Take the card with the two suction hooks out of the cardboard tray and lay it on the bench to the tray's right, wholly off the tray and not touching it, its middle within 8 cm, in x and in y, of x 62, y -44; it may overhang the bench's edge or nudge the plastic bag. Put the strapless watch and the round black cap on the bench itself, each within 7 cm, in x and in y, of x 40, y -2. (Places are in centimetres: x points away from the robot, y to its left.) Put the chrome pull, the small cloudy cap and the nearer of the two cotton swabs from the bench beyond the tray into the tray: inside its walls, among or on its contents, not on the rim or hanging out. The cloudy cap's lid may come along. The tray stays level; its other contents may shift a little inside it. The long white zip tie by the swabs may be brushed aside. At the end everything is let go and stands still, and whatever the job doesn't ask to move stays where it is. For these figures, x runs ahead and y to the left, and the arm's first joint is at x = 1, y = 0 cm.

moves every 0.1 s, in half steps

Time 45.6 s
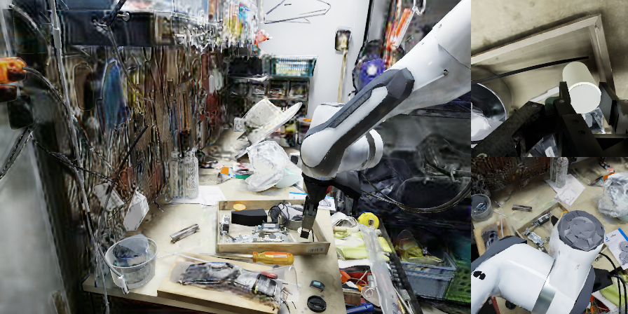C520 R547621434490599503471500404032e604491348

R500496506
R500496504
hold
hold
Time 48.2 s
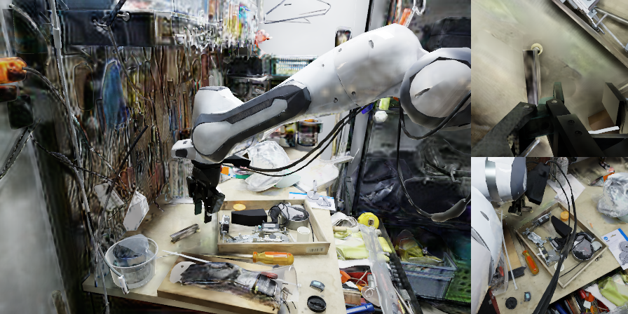C520 R475614440490599504566510426042e575518368

R385544538506484496500
R427532533506492496500
R457518528508496498500
R477508523508498496500
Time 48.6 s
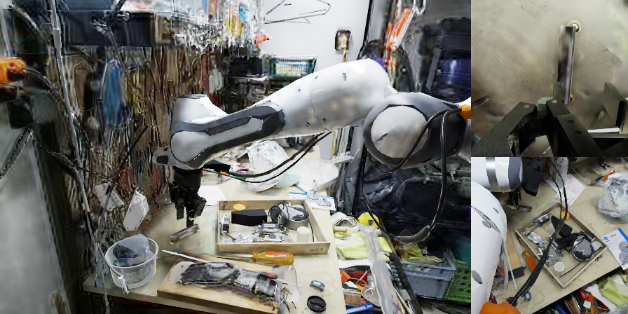C520 R465619443490599503569509428042e567532372

R487502514508498496500
R490502508508498496500
R492504506508498496500
R494506502506498496500
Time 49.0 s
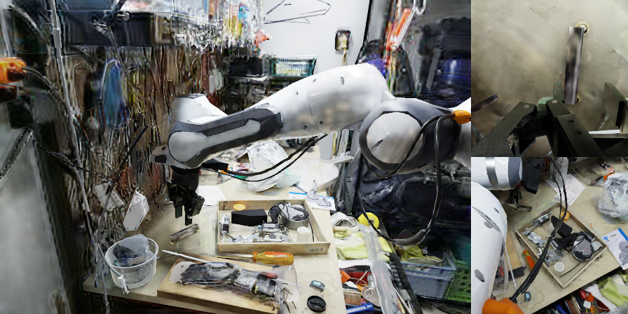C520 R464619444491599505570510429042e566534372

R498506502
R500504504
R502500504
R502498502
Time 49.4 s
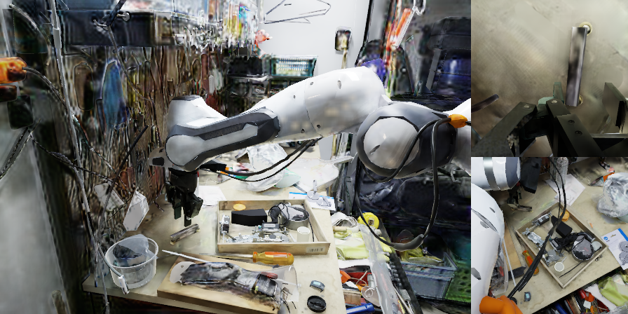C520 R463620445492599507571510430042e565536372

hold
hold
hold
hold
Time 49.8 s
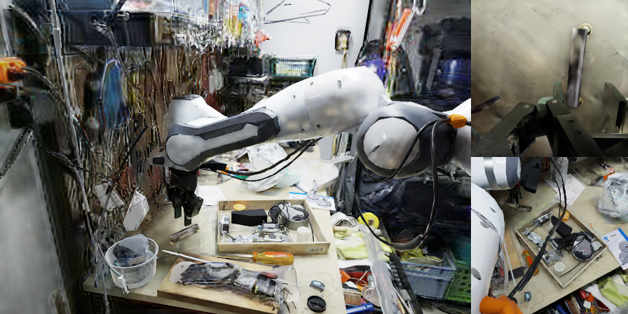C520 R463619445492599507570511430042e565536372

R500514504500502500494
R500530510500504500494
R500546512
R499558514
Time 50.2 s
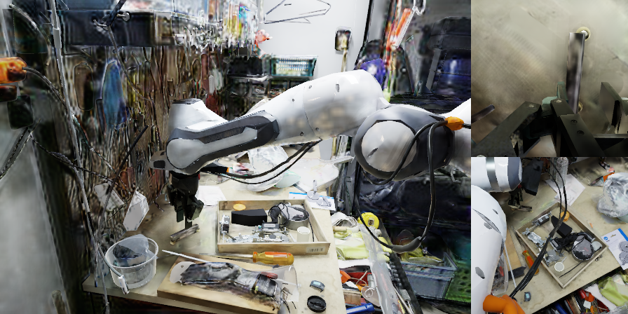C520 R464623445493600506569509428036e565537372

R496556512
R492550510
R490532510
R490516508502502506500
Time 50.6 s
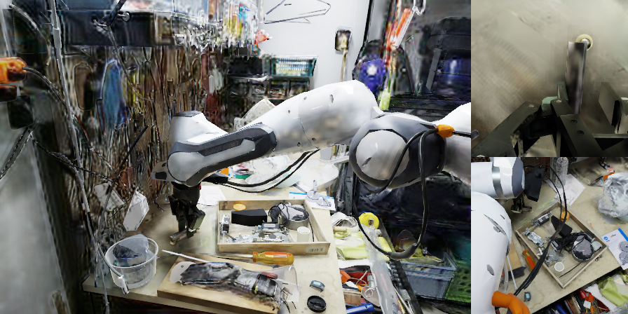C520 R465630446494600505569508428036e564540373

R490504508502502506500
R490500508
R490500508
R492500506
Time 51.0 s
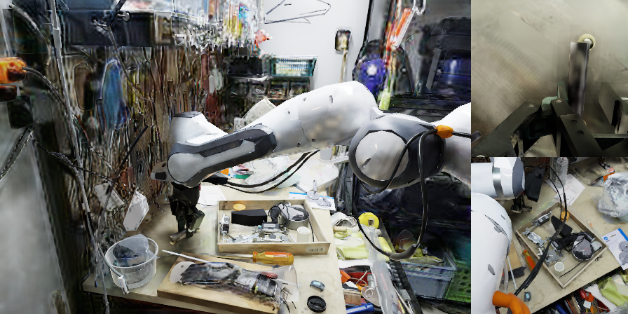C520 R464630446493600506568509428036e564541373

R494502506
R498504504
R500504500
hold
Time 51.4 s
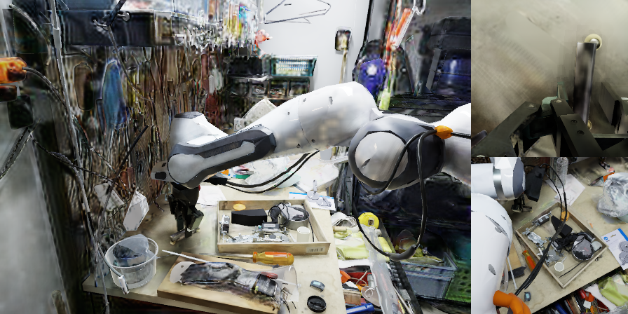C520 R464630447492599507568511428036e564541373

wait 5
R502500496
R500498496
R500498496
R500496496
R500496496
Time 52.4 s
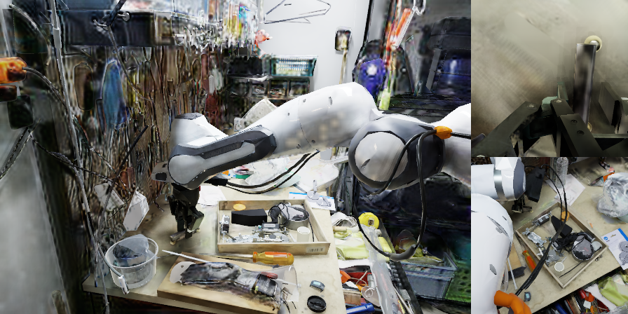C520 R464631447492599507568511428036e564541373

R500498498500500500464
R500498498500500500464
R502498498500500500467
R502498498500500500478
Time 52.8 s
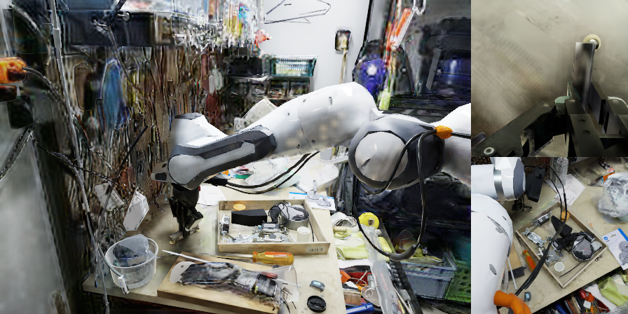C520 R464631447491599507568511428017e564541373

R502498498500500500483
R502498498500500500483
R500498500500500500483
hold
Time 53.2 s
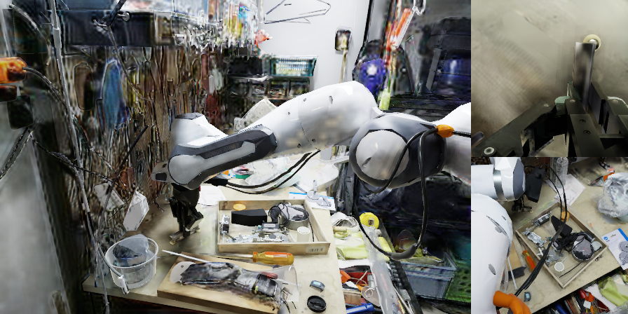C520 R464631447491599507568511428017e564540373

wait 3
R500478500
R500458500
R506424500
R514400499
R552414498498504496490
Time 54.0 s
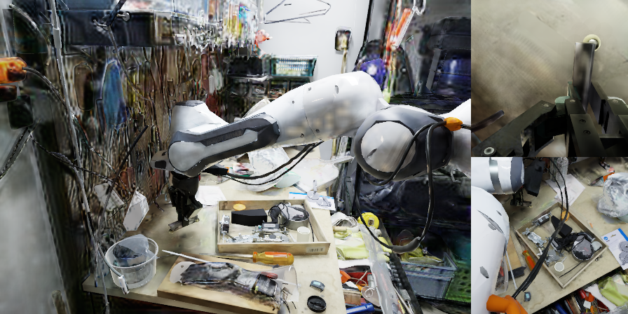C520 R463621448490599508567513427017e566535373

R586436499498506496490
R638470499496510494490
R674490500496514496490
R692500499498516496490
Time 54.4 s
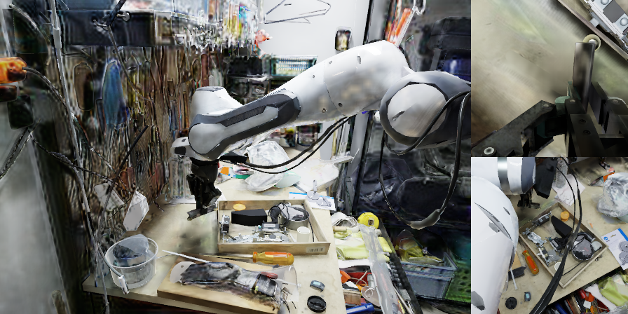C520 R480615451491599507563511423017e575522371

R696500493498516498490
R664504488500510498490
R628508485
R576526487
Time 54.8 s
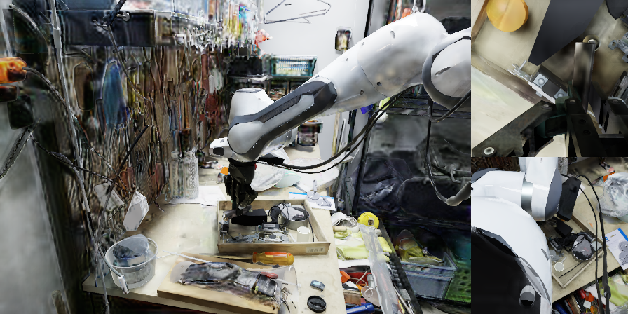C520 R503616452493599507557510418017e586510368

R536540491
R510552496502494500490
R498556502502494500490
R494548506502494500490
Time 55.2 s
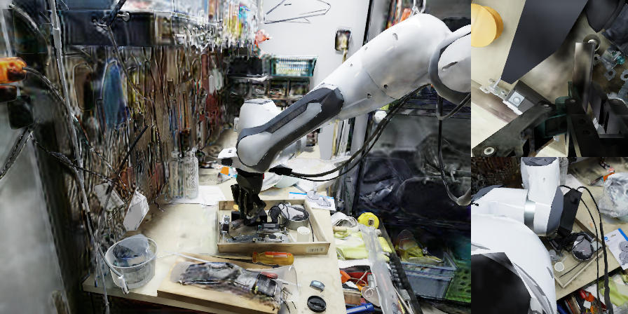C520 R507623449493600507556509418017e587508368

R492542510502494500490
R492534512504494500490
R492530512504494500490
R493522514504494500490
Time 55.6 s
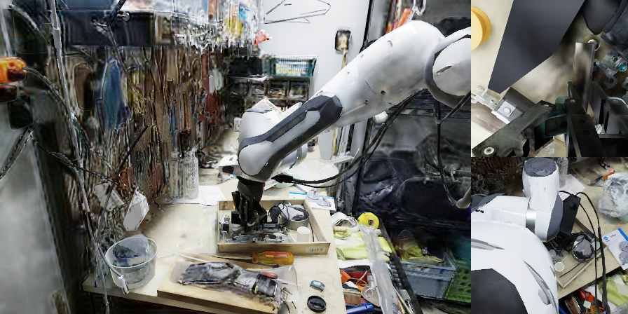C520 R508628448493600506556509418017e587509369

R491514514504494500490
R491510516504494500490
R489506516504494500490
R489506516504494500490
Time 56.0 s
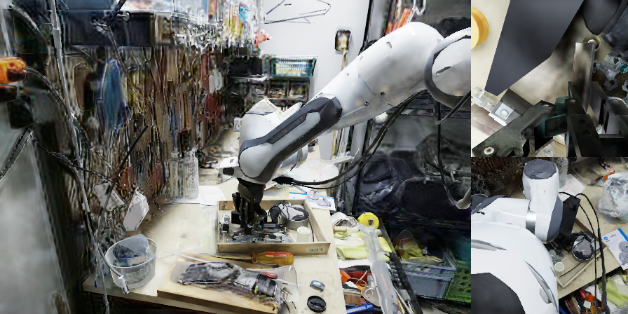C520 R508628448492599507556510418017e587510369

R489506516504494500490
R491506514502494498490
R490506512
R490502512
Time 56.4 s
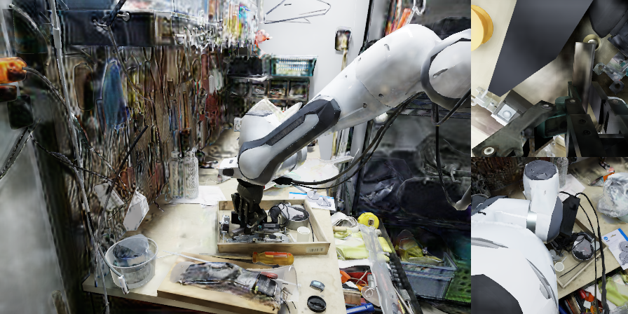C520 R507629449492599507558510419017e586510369

R492500508
R498500506
hold
R506498500
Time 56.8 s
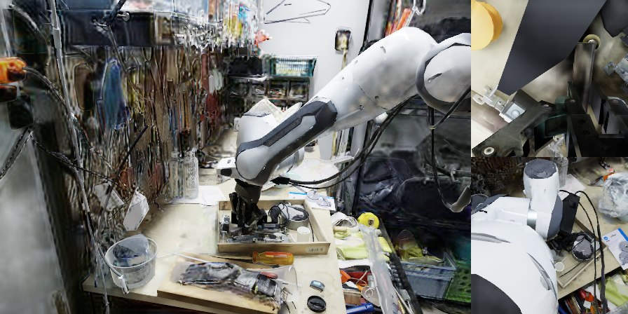C520 R506629450492599508559511420017e585511370

R506498498
R504498496
R502498496
R502498496
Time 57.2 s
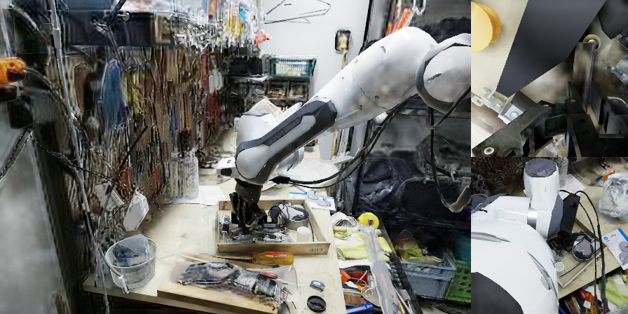C520 R506629450493599507559510420017e585512370

hold
hold
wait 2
R500498498500502502514
R500496498500502502507
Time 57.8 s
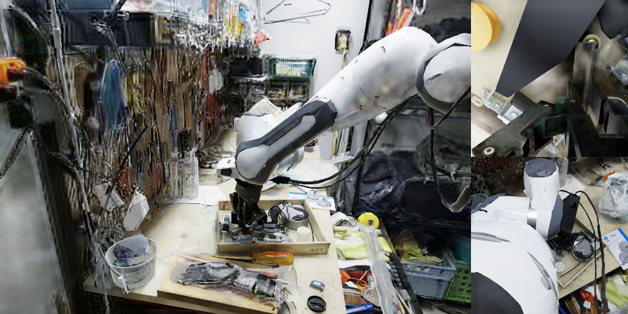C520 R506629450493599507559510420021e585511370

R502476496500502502507
R502458496
R496434490
R489416484
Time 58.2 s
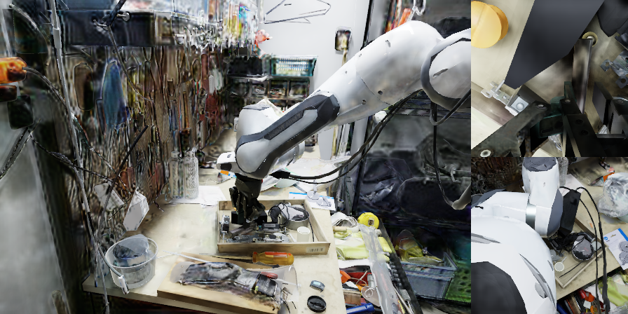C520 R506624450493599508559511420024e586510368

R453424468
R420438455496506500500
R380466436490514498508
R351490427486522499508
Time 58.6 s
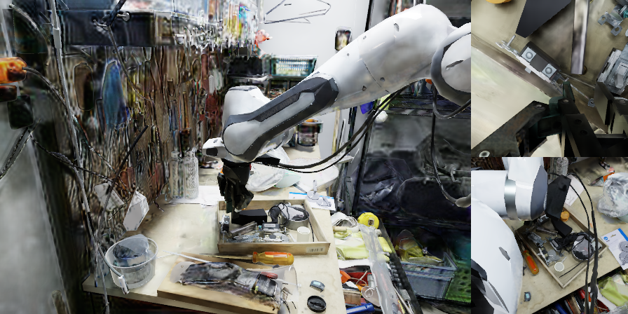C520 R495613443494600507557509418029e584509365

R335514428484526499506
R327532434482528499500
R332544444484522499500
R338550450488518500500
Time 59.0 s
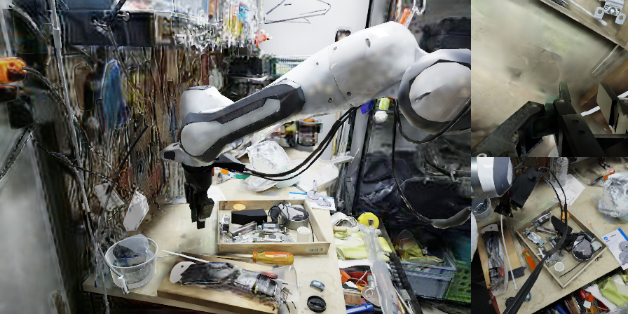C520 R473614430496600501548502412032e572518365

R367546467492512502500
R395540480494508502500
R434528498496506502500
R462518509
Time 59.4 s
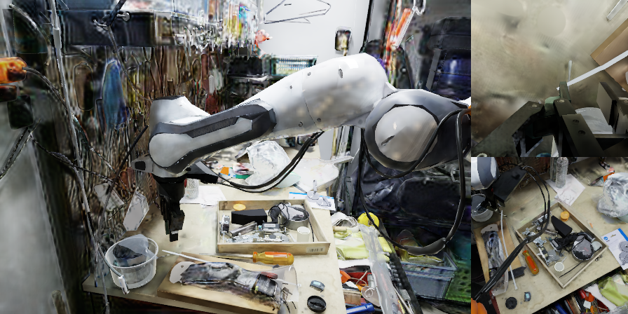C520 R459618424496600498546500411032e563530366

R481512515
R488510512
R492510508
R494510506
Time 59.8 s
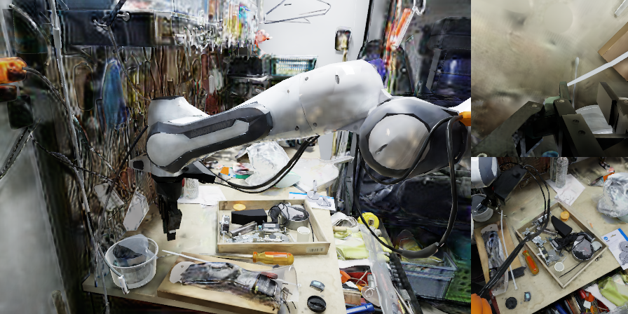C520 R458618426496600498545500411032e562533366

R494510504
R496508502
R496504500
hold
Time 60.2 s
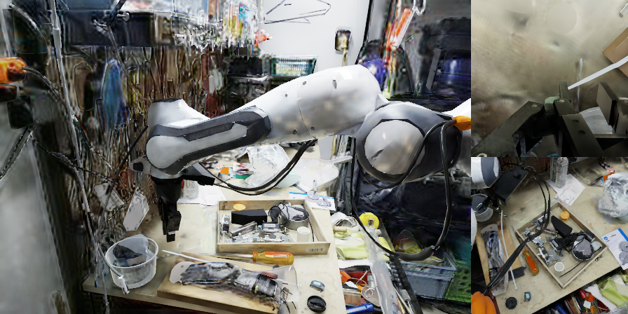C520 R457620426496600498544500410032e561535367

hold
hold
hold
hold
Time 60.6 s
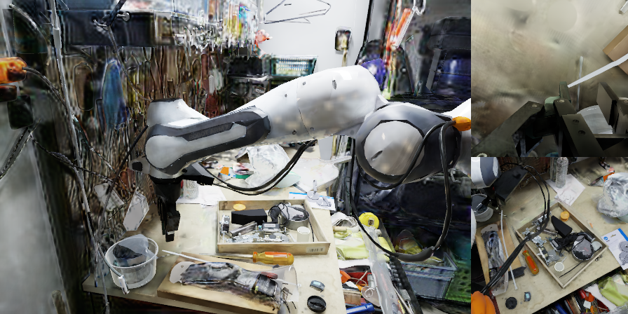C520 R457620426495600498544500410032e561535367

hold
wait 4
R508512508500500500488
R513524518500500498488
R517542523502500498491
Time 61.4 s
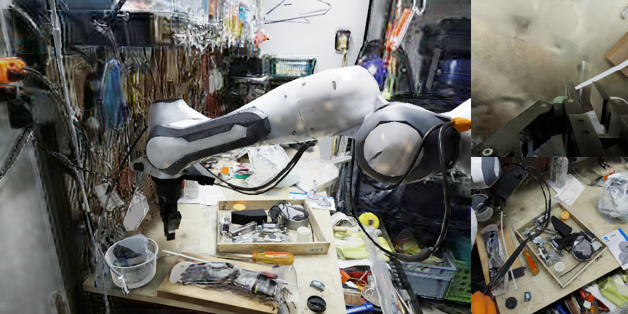C520 R458621428496600498543500410020e561535367

R519556527
R513558520
R507552514
R500536508
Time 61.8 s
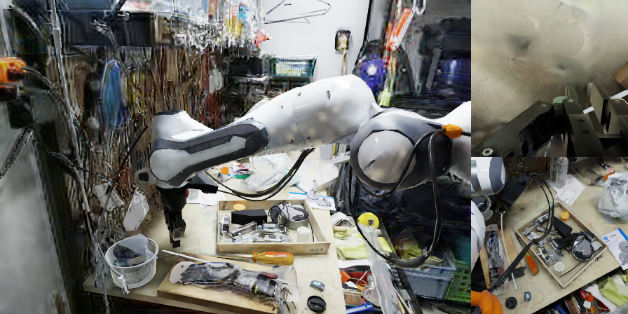C520 R460628429499600498542499409020e561538368

R498520506
R492510494
R485506483
R479506473
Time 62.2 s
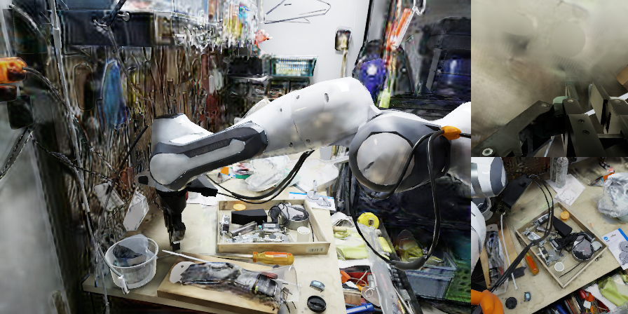C520 R460629429498600498543499410020e560539368

R477504463
R481504471
R489502482
R496508494
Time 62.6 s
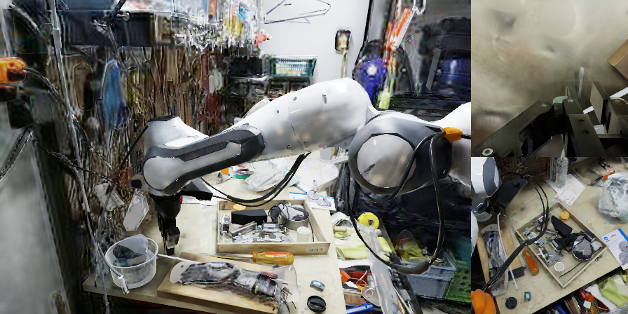C520 R457630425498600498544499410020e559539366

R500514500
R502516500
R502518500
R502514500
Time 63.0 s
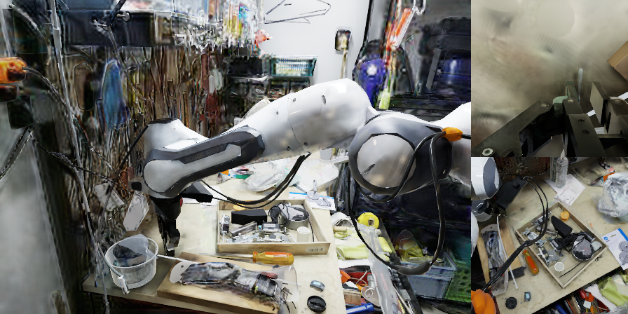C520 R457631424498600498544499410020e559539366

R502510502
R502508502
R502506504
R502504504
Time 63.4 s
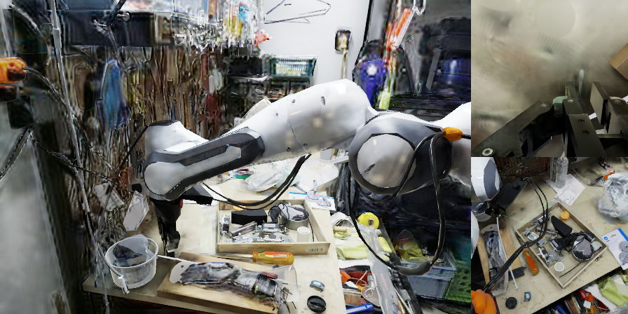C520 R457632424498600499544500410020e559538366

R502502502
R504500500
R504500498
R504500498
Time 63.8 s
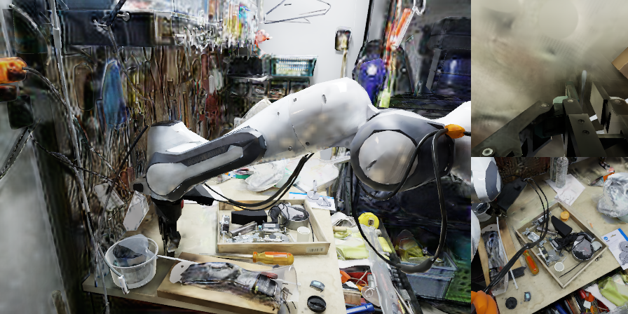C520 R457632425496600499544501410020e560538367

R504500498
hold
hold
hold
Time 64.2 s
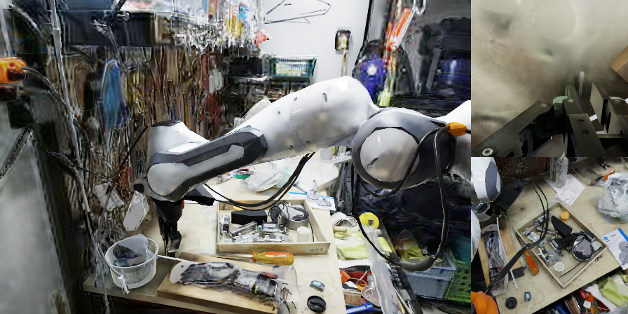C520 R457632424496600499544501410020e560537367

hold
hold
hold
R500502500500500498480
R500502500500500498480
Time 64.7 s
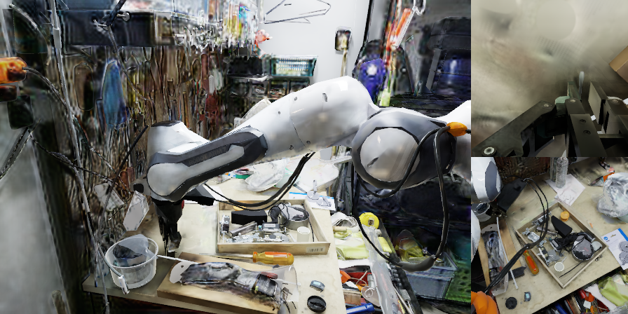C520 R457632424496600499544501410012e560537367

R500502500500500498484
R500502500500500498494
hold
hold
R509494516
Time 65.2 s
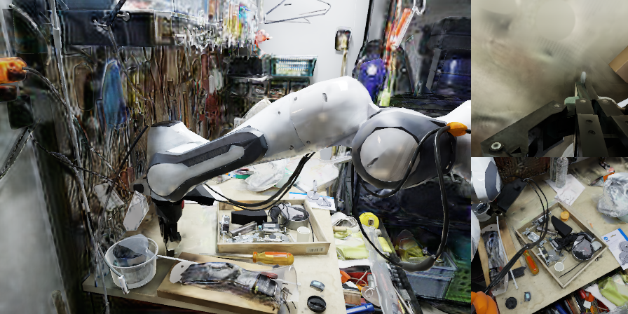C520 R458632424497600499544501410003e560537367

R517488529
R524476543
R526462553
R528428557
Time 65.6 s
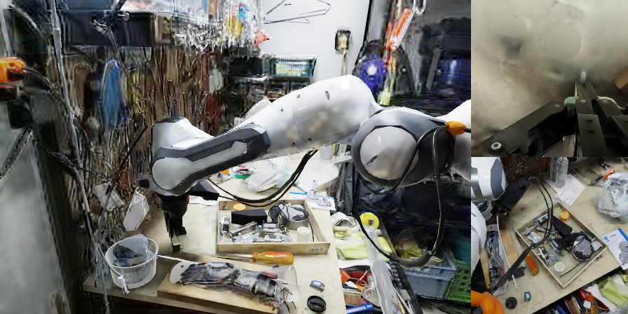C520 R461630429498600499542500409003e562536368

R530398557
R552398562500496502498
R574412565498498504498
R609444576498500504498
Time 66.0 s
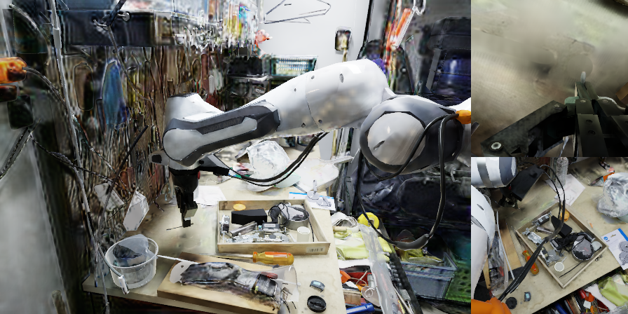C520 R469617440498600501541501409003e566532370

R639474581496502502498
R659490582
R663494584496502506498
R661494582498504508498
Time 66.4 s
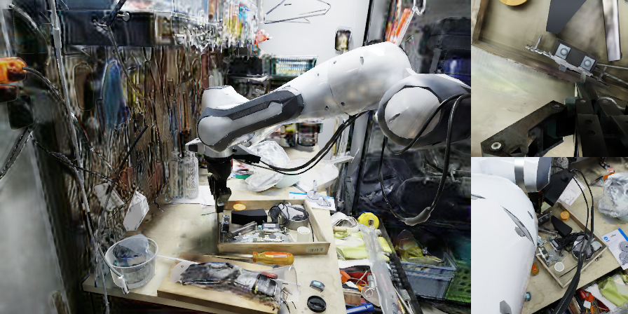C520 R492616455500600500538499408003e576524375

R659492578498504508498
R636494565498504508498
R616498554498502508498
R571512527500500508498
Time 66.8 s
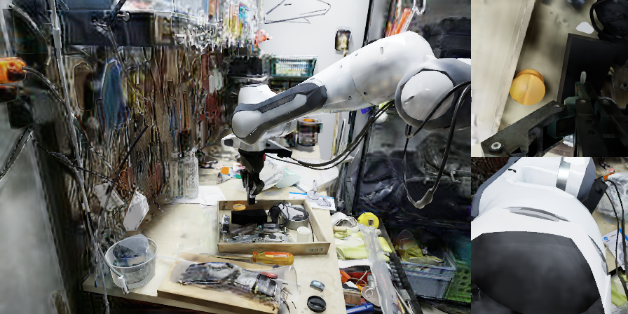C520 R514617467501600499535498406003e585519377

R536526509500498508498
R510532492500496508498
R499532486500496508498
R496518490502496510498
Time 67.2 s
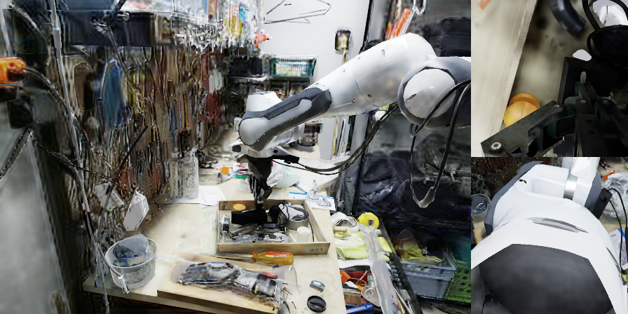C520 R518622467501600498535498406003e586519378

R494506494502496510498
R492498498502496510498
R494492498502496508498
R494492498500498508498
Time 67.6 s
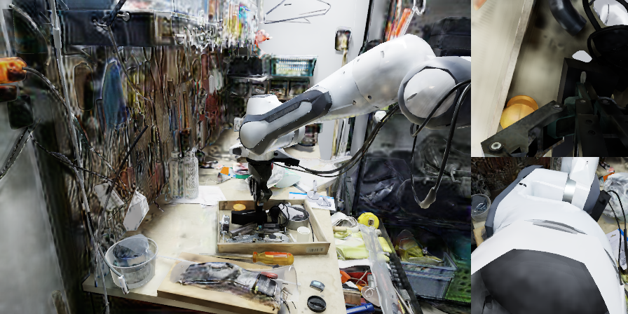C520 R518623467500600498535499406003e586519378

R494492498500498508498
R496492500500498508498
R498494500
hold
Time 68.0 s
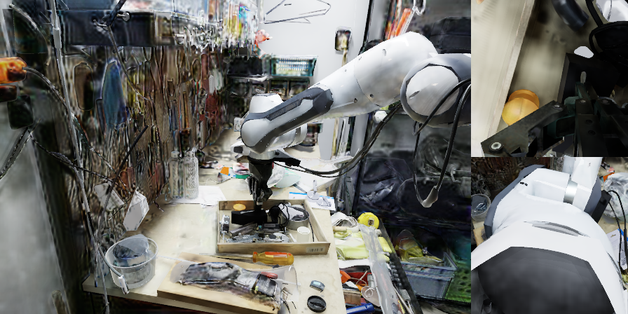C520 R517622467497600499536500407003e587518377

hold
hold
hold
hold
hold
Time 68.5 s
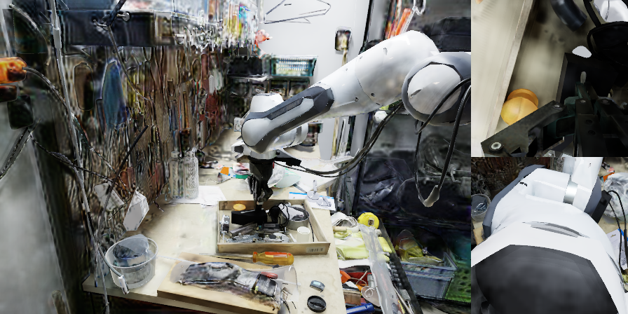C520 R517622467496600499536500407003e587517377

R498500502500500498514
R498500502500500498512
R498478502500500498510
R498454502
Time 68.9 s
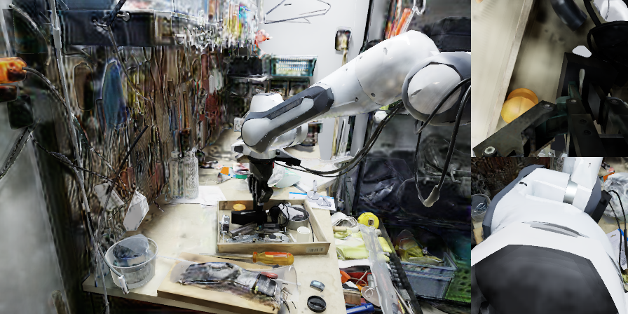C520 R517622467496600499536500407015e587516376

R512420498500500498540
R528392491500500498540
R565382480498500498540
R599386466498500498540
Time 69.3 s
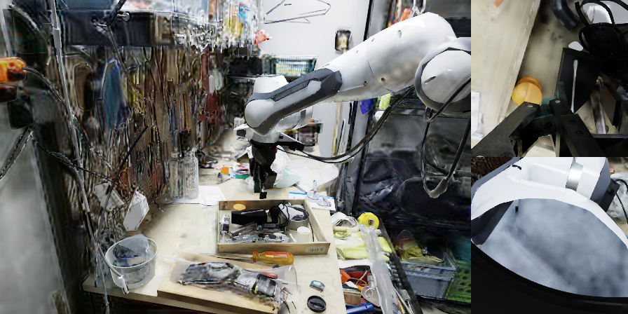C520 R520608467496600501536502407042e590511373

R607412460496500498540
R598436456496500498540
R567464462494500498531
R537486469496500498521
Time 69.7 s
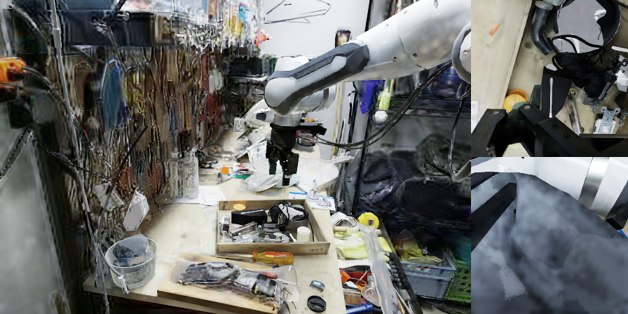C520 R532597464496600501536502407082e597502366

R517498477496500498511
R509502484
R506502490
R504500492
